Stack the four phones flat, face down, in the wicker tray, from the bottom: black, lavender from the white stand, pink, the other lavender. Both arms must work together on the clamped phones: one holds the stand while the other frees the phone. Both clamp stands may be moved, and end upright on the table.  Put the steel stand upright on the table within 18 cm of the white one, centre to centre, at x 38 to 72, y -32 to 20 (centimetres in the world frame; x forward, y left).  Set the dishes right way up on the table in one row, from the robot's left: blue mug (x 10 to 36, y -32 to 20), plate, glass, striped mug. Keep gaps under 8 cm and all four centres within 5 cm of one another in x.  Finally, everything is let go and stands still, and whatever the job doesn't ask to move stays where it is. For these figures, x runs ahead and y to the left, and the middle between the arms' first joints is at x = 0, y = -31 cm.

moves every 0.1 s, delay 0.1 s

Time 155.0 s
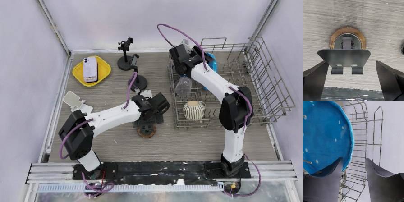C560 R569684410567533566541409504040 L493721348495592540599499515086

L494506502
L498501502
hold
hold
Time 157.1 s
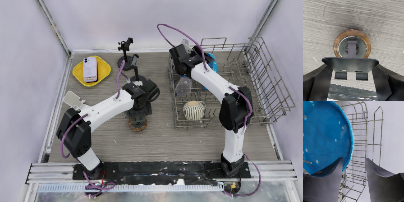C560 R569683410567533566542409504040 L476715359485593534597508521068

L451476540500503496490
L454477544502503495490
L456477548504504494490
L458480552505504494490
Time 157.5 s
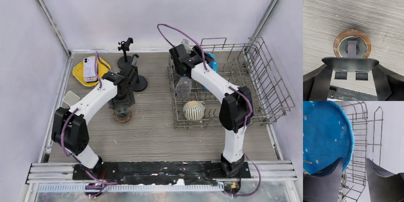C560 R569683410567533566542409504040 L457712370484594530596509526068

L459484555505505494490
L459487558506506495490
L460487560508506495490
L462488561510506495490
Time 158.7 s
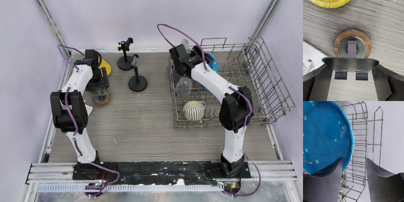C560 R569683410567533566542409504040 L428721396487594533596504528068

L505491514506502497490
L505491512506502497490
L505491512505502497490
L504492511505502497490
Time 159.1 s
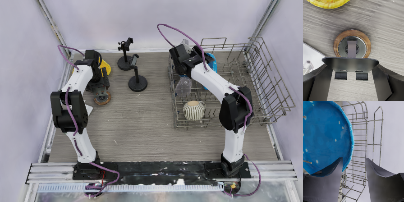C560 R569683410567533566542409504040 L429721397488593534596502527068

L503492509504501498490
L501492508504501499490
L500493506503500500490
L499494505
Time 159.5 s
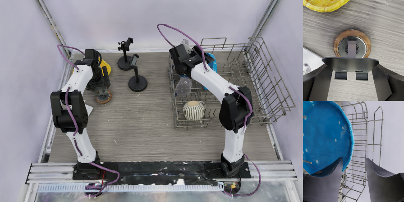C560 R569683410567533566542409504040 L430720398490593537597500526068

L499496502
L499498500
hold
hold
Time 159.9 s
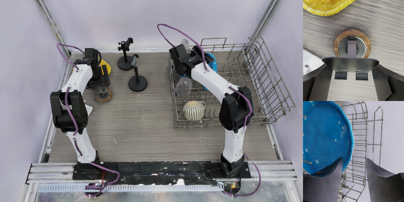C560 R569683410567533566542409504040 L429720399490592538597500526068

hold
L500505500500500502490
L501510502501500503490
L501513501500501503490
L502518498499501503490
L502518493497501502490
L502517491496501502490
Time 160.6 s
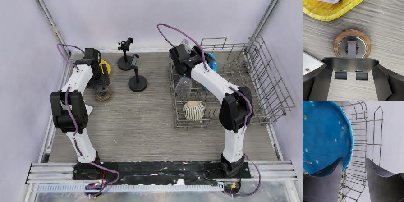C560 R569683410567533566542409504040 L429720401489591541597500526068

L502514492496501502520
L503512494497501502520
L502512494497501502519
L502512492496500502500
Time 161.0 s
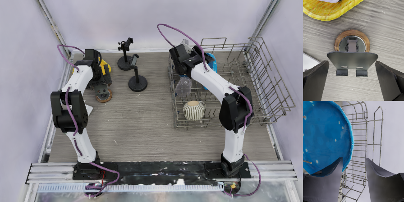C560 R569683410567533566542409504040 L429721401489591541597500526086

L502513490495500502500
L502513490495500502500
L502511491495501501500
L502508494497501500500
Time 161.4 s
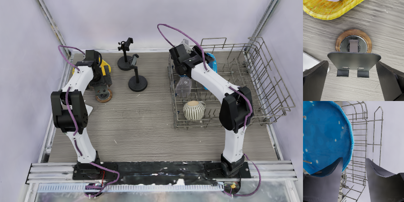C560 R569683410567533566542409504040 L429722400487591540596502526087

L501505496
L501505497
L501503498
hold
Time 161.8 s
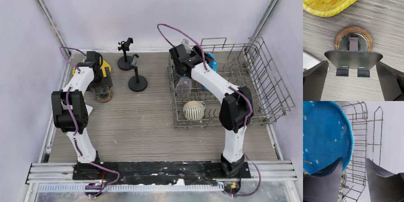C560 R569683410567533566542409504040 L429724399487592538597502526087

hold
R502502504500499501500 L501494493497500500500
R504503509499498503500 L502488486496500500500
R508504514499497504500 L504474480496500500500
R512506518498497504500 L506460479
R515507519499498503500 L506447483
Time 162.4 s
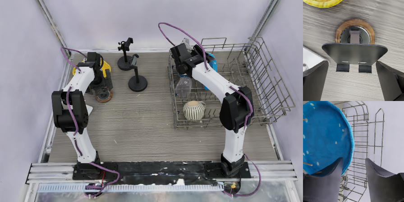C560 R570684412566535567544410504040 L430724395488594532597504525087

R514509520 L505437489507499500500
R512511518 L503447496508498500500
R510514517498498500500 L501463499507498500500
R509516513497499499500 L500477500505497500500
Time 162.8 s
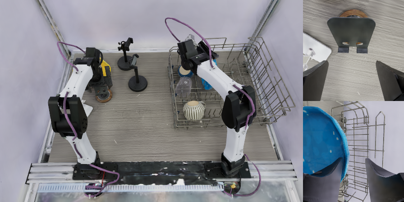C560 R575683416564536568547412502040 L431713392488593534597504523087

R510518510496500498500 L499483501504497499500
R509517508496501497500 L500483502504497499500
R508517506496501497500 L500483502504497499500
R508517505496501496500 L500483503505497499500
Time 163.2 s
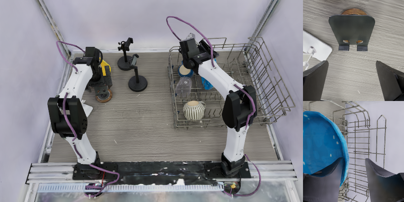C560 R575684418562537569549413503040 L431712391488593534597504523087

R508517505496501496500 L500483503505497499500
R508517505496502496500 L500484504505498499500
R507517504496502496500 L500486503504498500500
R506516503496502496500 L499489501503499500500
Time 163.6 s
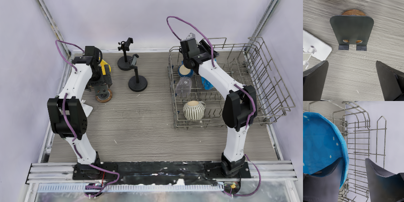C560 R576684419562537569548412503040 L432710392488593536597503525087

R504513501497501497500 L499495500
R498509499
R497505498 L499503499
R497502499 L500503500
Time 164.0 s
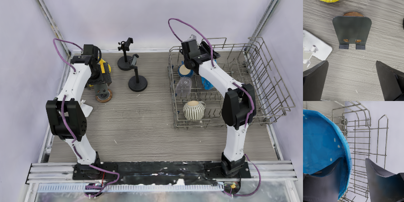C560 R578687420564537567546411504040 L432707392488592538597502526087

R498501499 L500503500
R499501499 L500503500
R499501499 L500503500
R499501499 L500503500
L500503500
L500503500
L500503500
L500503500
R499500499499500500460 L500503500
R499500499499500500460 L500503500
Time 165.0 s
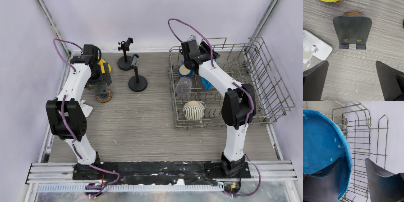C560 R578688420564537567546411505033 L431707392487592538597503526087

R501499499500501500473 L500503500
R505495499501501500494 L500503500
R504495499500501500494 L500503500
R504495499500501500494 L500503500
R505488497499501499494 L504491499505506497500
R506482495497501499494 L509479499511512495500
R506470494496501498494 L512463495518518492491
